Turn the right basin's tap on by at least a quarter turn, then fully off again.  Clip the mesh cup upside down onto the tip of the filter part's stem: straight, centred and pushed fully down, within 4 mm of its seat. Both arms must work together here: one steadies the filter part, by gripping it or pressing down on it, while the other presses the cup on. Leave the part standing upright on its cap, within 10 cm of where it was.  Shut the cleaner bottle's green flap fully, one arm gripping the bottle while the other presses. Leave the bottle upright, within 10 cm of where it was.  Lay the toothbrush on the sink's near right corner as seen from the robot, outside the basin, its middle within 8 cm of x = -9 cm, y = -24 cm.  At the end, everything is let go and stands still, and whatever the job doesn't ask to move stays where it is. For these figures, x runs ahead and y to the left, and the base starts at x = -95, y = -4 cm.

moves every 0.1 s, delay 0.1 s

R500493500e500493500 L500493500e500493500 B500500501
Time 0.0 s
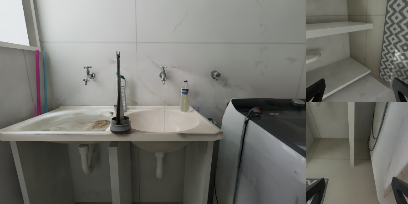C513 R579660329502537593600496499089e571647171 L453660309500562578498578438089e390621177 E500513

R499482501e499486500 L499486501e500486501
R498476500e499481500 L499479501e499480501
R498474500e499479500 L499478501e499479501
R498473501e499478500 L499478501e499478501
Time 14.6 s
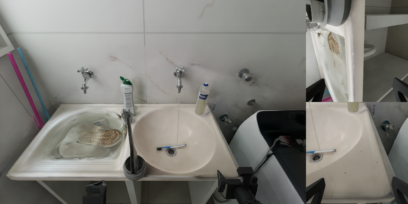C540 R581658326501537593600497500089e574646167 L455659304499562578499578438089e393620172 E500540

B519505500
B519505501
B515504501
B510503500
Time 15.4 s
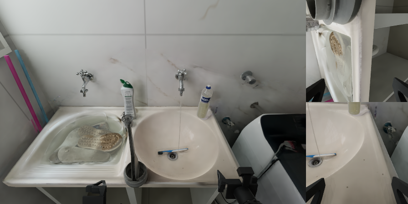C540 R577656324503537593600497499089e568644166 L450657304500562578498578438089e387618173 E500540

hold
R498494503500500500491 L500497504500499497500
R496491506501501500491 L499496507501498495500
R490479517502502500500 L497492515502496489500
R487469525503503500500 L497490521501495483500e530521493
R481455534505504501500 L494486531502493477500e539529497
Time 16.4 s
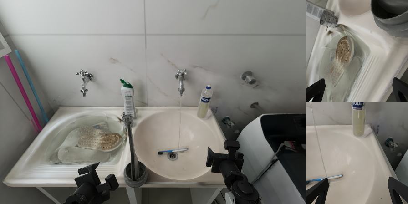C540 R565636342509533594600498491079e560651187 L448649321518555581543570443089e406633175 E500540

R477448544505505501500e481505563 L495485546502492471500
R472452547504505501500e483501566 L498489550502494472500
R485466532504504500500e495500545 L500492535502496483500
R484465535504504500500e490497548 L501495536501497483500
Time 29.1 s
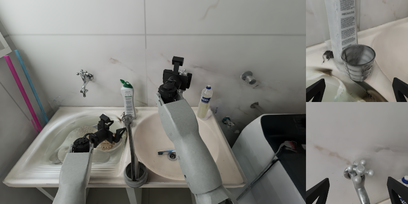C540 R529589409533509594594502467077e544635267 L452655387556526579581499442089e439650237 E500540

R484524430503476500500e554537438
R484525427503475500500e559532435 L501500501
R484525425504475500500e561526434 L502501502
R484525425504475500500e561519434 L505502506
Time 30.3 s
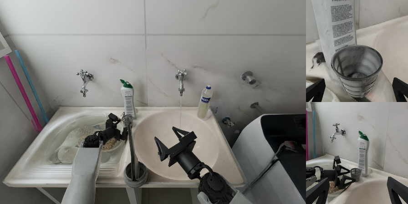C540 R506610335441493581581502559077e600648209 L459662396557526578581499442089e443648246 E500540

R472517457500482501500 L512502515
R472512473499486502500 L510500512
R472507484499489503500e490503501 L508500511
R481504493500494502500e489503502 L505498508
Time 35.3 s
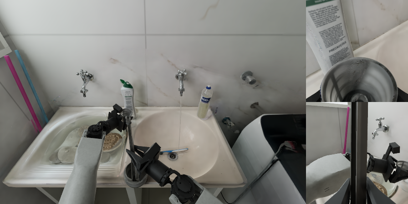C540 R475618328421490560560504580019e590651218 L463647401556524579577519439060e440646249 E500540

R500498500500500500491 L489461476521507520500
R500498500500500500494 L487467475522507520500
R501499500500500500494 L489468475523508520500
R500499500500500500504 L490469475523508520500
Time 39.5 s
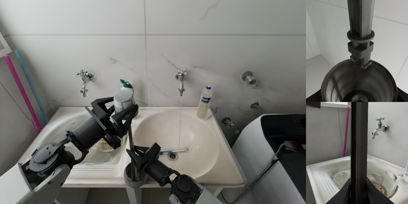C540 R475618328421490560560504580018e590651218 L482566330571478567432502573060e381623216 E500540

L501518504498500502500
L499515503
L499512501e491488497
L500509500e488484500
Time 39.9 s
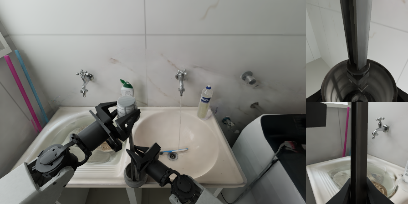C540 R475618328421490560560504580018e590651218 L483571331572480567432502573060e377618217 E500540

L499509500
L498507501
L498508501
L498509501e491487500
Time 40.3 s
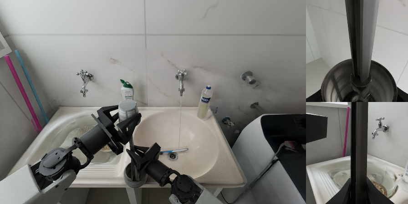C540 R475618328421490560560504580018e590651218 L483574331572481567432501574060e374615217 E500540

L499510500e488484501
L499508501
L498502502
L499499502
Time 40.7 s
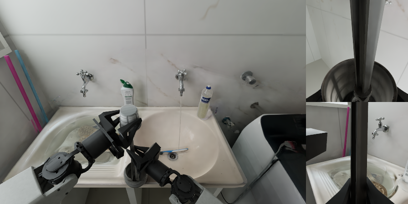C540 R475618328421490560560504580018e590651218 L484578331572482567433502574060e372612216 E500540

L499499501
L499499501
hold
L497502501
L495505502
L497507501
L499509499e491487501
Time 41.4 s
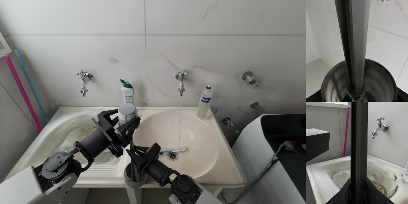C540 R475618328421490560560504580018e590651218 L482579332571481567432502573060e371611216 E500540

L501508499499500501500e490484503
L501509499498500502500
L499505501
L499506501499500501500
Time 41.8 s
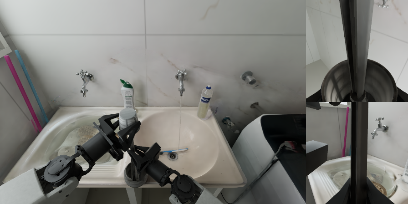C540 R475618328421490560560504580018e590651218 L483582331572482567432503573060e369608216 E500540

L499507501e493488503
L499504502e493488504
L499504502
L499502501
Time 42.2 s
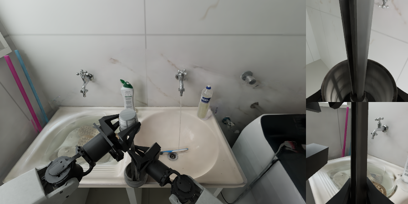C540 R476618328421490561560504580018e590651218 L483583331572481567432502573060e368606217 E500540

L499502501
L499502501
L499502501
L499502501
L499502501
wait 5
L499515501496500503490
L499530501493500505490
L499531501492500505490
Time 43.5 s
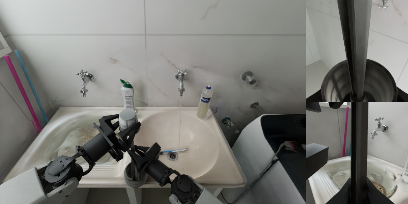C540 R476618328421490561560504580018e590651218 L482583331572482567432502573060e367605218 E500540

L500543501489500507490e494489500
L499556500486500509490e493487500
L499558499485500510490
L498561498484500510490
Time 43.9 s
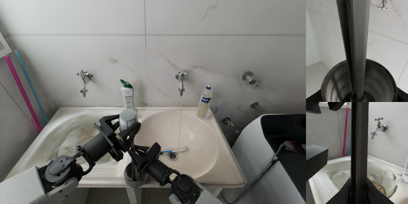C540 R476618329421490561561504579018e590651218 L483584331572483567432502574060e366602219 E500540

L499559499485500509490
L498558499485500509490
L498558498485499509490e498496495
L498558498485499509490
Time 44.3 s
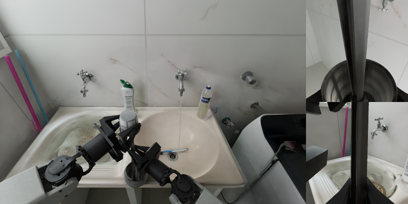C540 R476618329421490561561504579018e590651218 L483584331573484567432502574060e365601219 E500540

L498557498486499509490
L498557498486499508490
L498558498485499508490
L499558498485500508490
L499538499490500505490
L500519500495500502490
L500506499499500500490
L499492499502500498490e498496501
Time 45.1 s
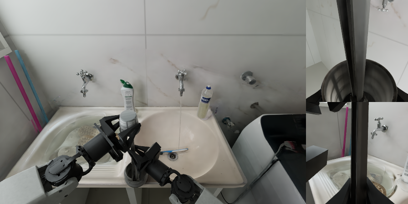C540 R476618329421490561561504579018e590651218 L483584331573484567432502574060e365601220 E500540

L499495499e498495501
L500497500
hold
hold
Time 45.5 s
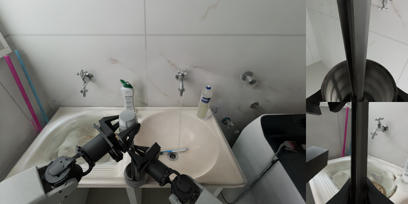C540 R475618328421490561561504580018e590651218 L482584331572483567432502574060e364600219 E500540

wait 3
R501499500500500500515 L500499499500500500529
R501499500500500500515 L500499499500500500529
R501499501500500500510 L501497498501500499521
R501499502 L503493497
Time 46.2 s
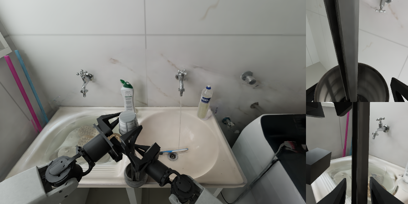C540 R475618328420490560560503580031e590651218 L482586332571484568431502573086e364600219 E500540

R501499502 L502495498
R501499501 L501496498
L501497499
R505499497 L497496495
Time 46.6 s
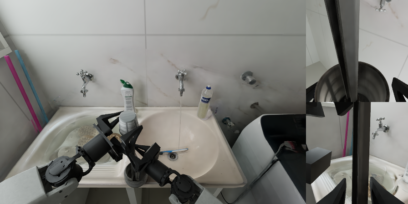C540 R475618328420490560560503580031e590651218 L482585332571483568431502573088e364600219 E500540

R510500493 L492495491
R522502484 L481496481
R533507478 L471496474
R529512506499506498500 L475500477497501502500e465394502
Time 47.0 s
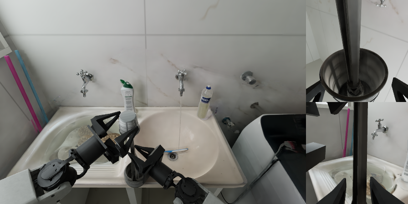C540 R480617325421489560560504580031e593650215 L478582329571481568431502573088e360592217 E500540

R514511515498506498500 L480503482496502501500e471393513
R503502513499503500500 L483501487496503501500e477393521
R498494500 L475496493494503500500e484359537
R504503522500505499500 L453490496490503498500e497321540
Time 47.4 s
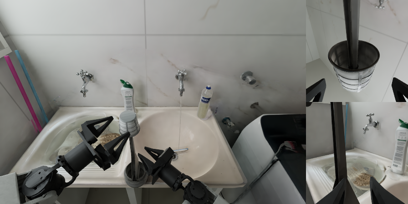C540 R487622327424493564564504576031e596649212 L473584324572483568432505573088e353572218 E500540

R500507549499510497500 L441489520481506493500e500344533
R493507567499512497500 L431496541472508490500e503373527
R486501569500511498500e451506540 L425500564466507488500e502415523
R490497542501506499500e467503524 L431494564471504489500e503439518
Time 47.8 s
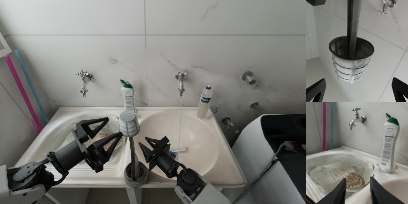C540 R486626345432496573573503568031e589651220 L467584326576488564438518576088e351552223 E500540

R490498541500507499500 L445491560476503490500e502473514
R494501525500504499500 L459492550481503491500e501499509
R498502515 L473501532488501494500
R495498528500505499500 L487513514490501496500
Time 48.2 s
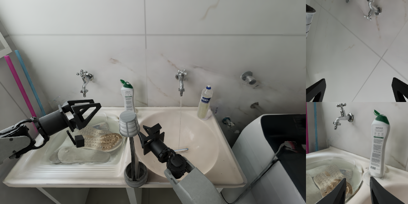C540 R483627359438498578578502562031e577652229 L451579346578496563444541572088e352542227 E500540

R495501526500505499500 L491516510491499497500
R495497516 L494512512492500498500
R497491501 L496507518492501497500
R495502526500504499500 L492513538484502494500
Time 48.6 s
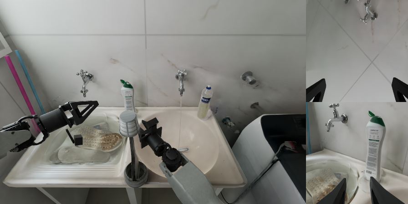C540 R481626365441498581581502559031e572651235 L448583350578499563447553567088e352543231 E500540

R489508552499508498500 L492524555474501492500
R484506567499509498500 L492531571468500489500e534455585
R477494559501506500500 L496533584463500487500e544459597
R478494553501505500500 L499536594460500485500e554465607
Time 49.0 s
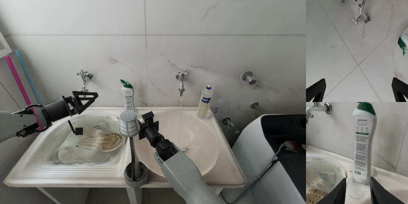C540 R479633383449502586586500551031e564648245 L444587363578505562452569555088e357533244 E500540

R483499542501504500500 L502538602457500483500e564475613
R486500534500503500500 L504539609454499480500e587469626
R490498522500502500500 L507537610455499480500e635448649
R495497515 L510531610454496480500e687442660
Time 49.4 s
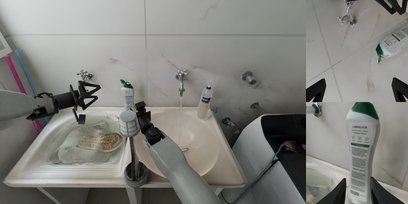C540 R471633398452502588588501548031e553643257 L441594380579516560458585533088e366525263 E500540

R498497508e505512514 L512525602461499481500e659465637
R500501504e509522513 L513517606462496481500e646483621
R502504501 L514503601468497482500e627495604
R502504501 L517489604469496482500e626498595
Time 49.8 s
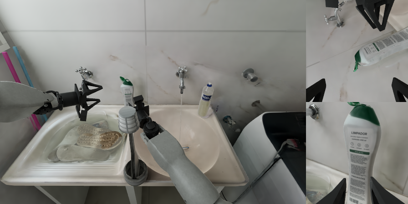C540 R472626401453501588588500547031e555642263 L440604388579524556463592513088e380519277 E500540

R501505501 L521476595476498483500e606505578
R500505501e507521509 L523468586479499484500e588509563
Re509518511 L525464575483500486500e571512550
R501497500 L525463559489501489500e555508537
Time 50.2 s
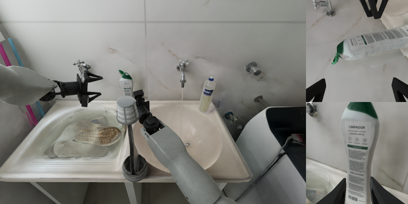C540 R471619401453501588588501547031e556639264 L438599401579527554472596494088e395513289 E500540

R501496500 L523471539494502494500e539504525
R499498499 L517486518498502498500e521501513
R499497499 L508501503
R499497500 L498506499
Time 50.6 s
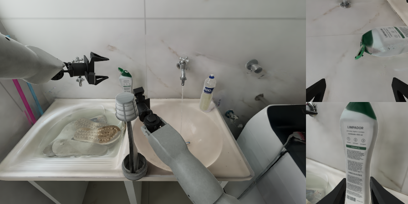C539 R474614403454501589589500546031e558637266 L448584417583524550479597488088e408509300 E500540

R499498500 L497506499
L498505499
R500502500 L499504499
R500503500 L499504500
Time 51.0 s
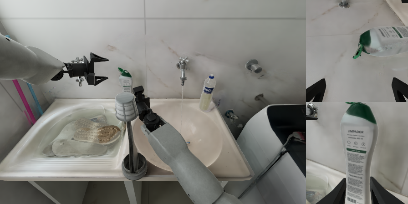C539 R474613403454501589589500546031e558637267 L447584416583524550479597488088e408509300 E500540

R500502500 L499503500
L500503500
hold
hold
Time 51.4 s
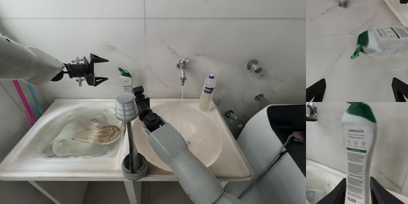C539 R474613403454501589589500546031e558637267 L447585416583525550479597487088e408509300 E500540

hold
R496507508501501500540 L503503501498495502494
R491513517500501500540 L505504503496490505494
R489516523500500500540 L510504502496490506489e503483493
R486513522500500501522 L515494505498491505489e503484493
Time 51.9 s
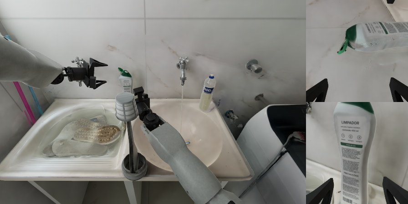C539 R474618408455502589589499545071e557635269 L445590416576532557475595479080e409507299 E500540

R486508521501500501511 L513494506499493502489
R486506519e493485521 L506499505499495503489
R491502512e502489517 L504502503499497502489
R494500512 L506505502499499501489
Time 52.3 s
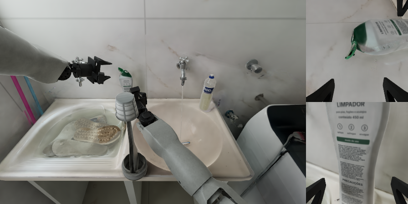C539 R467621414454501589589501546088e552630275 L450588419569536563474593475062e411502298 E500540

R499500515 L506504504500500501489
R497504513 L505503504500500501489
R497501507 L504504503500500500489
R494499505e502494510 L504502503500500500489
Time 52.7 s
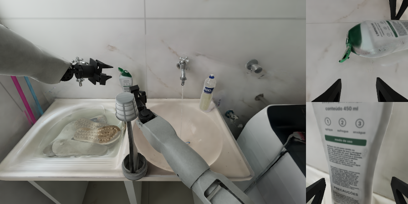C539 R469623420456502590590499544088e551627280 L451590419568537563474593474044e412503299 E500540

R493499505e503492511 L503502503501500500489
R495498508 L504502504501501500489
R500499510 L505503504500501500489
R497501507 L505503504500500500489
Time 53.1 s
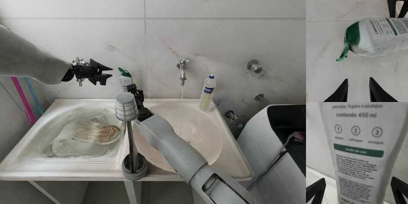C539 R465622421455501589589500545088e551624283 L450591420568537564474593474026e413503300 E500540

R497502506 L506502503500500500489
R498500503e502496506 L505501502501501500490
R496498500e503498505 L504500501501501500492
R498498500 L503500501500501500495
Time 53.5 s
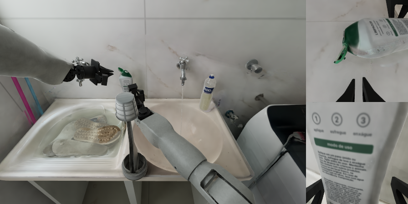C539 R465624423455502589589500545088e550622284 L451591421568537564474593474008e413504300 E500540

R501499501 L503499501
L503499501
L503500501
hold
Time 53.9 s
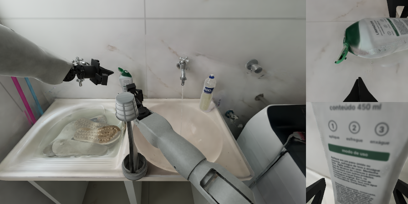C539 R464623423455501589589500545088e550622285 L451591421568537563474593474000e413504300 E500540

hold
hold
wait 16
R501501501500500500494 L504499500
R502501501500500500494 L508497501
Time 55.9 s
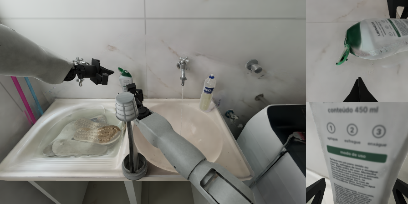C539 R464622423455501589589500545086e550622285 L452591421568537563474593474000e414504301 E500540

R502501501500500500489 L512497502
R501502500500500500489 L513498502
R501502500500500500489e507498505 L512498501
R501502500500500500489e509497506 L510499501
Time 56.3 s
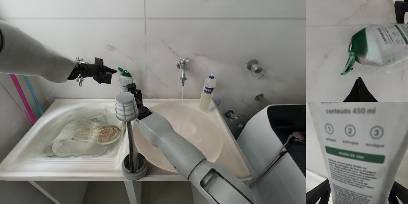C539 R464622423455501589589501545070e551621285 L456590422568537563474593474000e415504301 E500540

R502500502500500499489 L508496501
R502499502500500500489 L508492501
R499501500500500500489 L509489501
R499502500500500500489 L509487502
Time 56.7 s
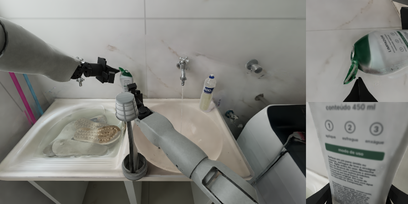C539 R465623423455501589589500545054e552621286 L459589422568538563474593473000e417503302 E500540

R499500500500500500489 L513488503
R499500500500499500489e507497505 L516488503
R499500499500499500494e507497506 L520493503
R499500500501499500494 L521497502
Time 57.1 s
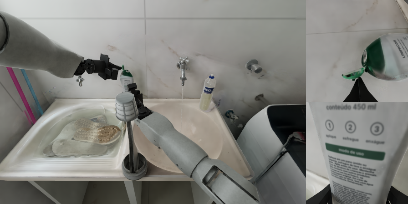C539 R465623424455501589589501545051e553620287 L463586424567538564473593473000e419501302 E500540

R500502500500500500494 L519503501
R500503500500501500505 L515509501
R500503499 L507513501
R500503500 L502517500
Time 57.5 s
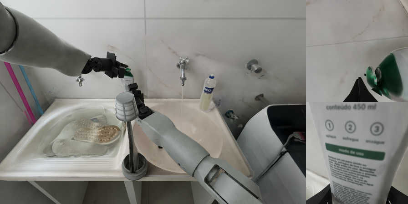C539 R466623424455501589589500545051e555620288 L470585424568537563474593475000e422501303 E500540

R500502500e506497505 L499515499
R499502500e507497505 L498514499
L498515498
L499516498e507504504
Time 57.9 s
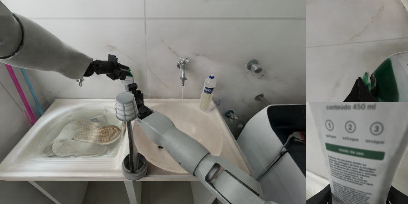C539 R466623424455501590590500545051e556619289 L471587425569535564475594476000e423503304 E500540

R501503500 L499518497e508505505
R501502500 L499521496498500503500
R500502500 L498520496498500503500
L497520495497500503500
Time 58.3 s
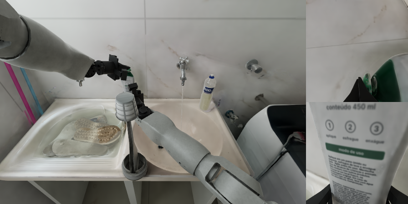C539 R466623424456501590590500544051e556619289 L472587426569533565477595477000e424503305 E500540

L497520494497500503500
L497520494497500503500
L497520494497500503500
L497520494497500503500
L497520494496500503500
L497520494496501503500
L497520494496501503500
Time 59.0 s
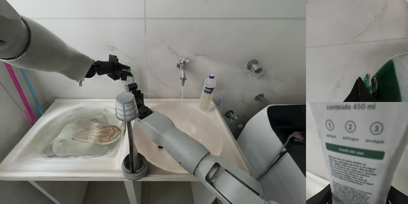C539 R466623424456501590590500544051e556618289 L472587426569532565477595478000e425503305 E500540

L497520494497500503500
L497520493497500503500
L497520493497500503500
L497519494497500504500
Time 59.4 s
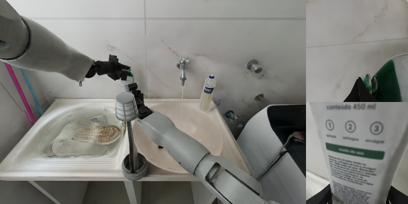C539 R466623424456501590590500544051e556618289 L472587426569532565477595478000e425503305 E500540

L497519493496501504500
R500501499500499500537 L497516493496501503500
R500502500500499500537 L496512493496501503500
R501502501500500500525 L495502492497500504500
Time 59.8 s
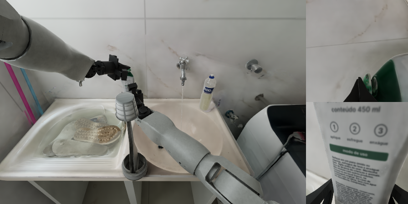C539 R465622424455501589589500545073e556618289 L472587426569532565477595478000e425503305 E500540

R502503501499501500505 L494491492497500503500
R505503496 L489480488
R507503490 L483471486
R513503477499500499500 L474469482
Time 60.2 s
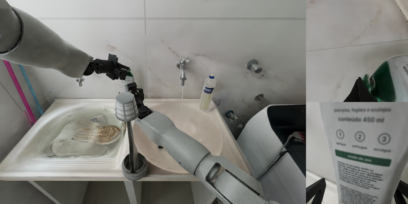C539 R464620422454500589589500546087e558619289 L471585422569538562473593474000e423498302 E500540

R523509468498500497500e540521484 L470472478
R536515466494499489500e554517485 L471481476
R531515479493499489500 L482490486e481493484
R539510482492499486500 L485492487e481495484
